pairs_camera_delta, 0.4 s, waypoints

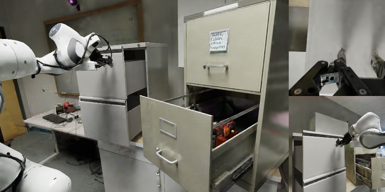R -206 -179 958, 44 25 87, -88 -6 46, 50. Camera 602, -6 -97 -24

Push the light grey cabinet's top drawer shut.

position x=+32 y=-24 z=+62 rotation rx=+0.1 ry=-0.1 rz=-0.3 grip=+1
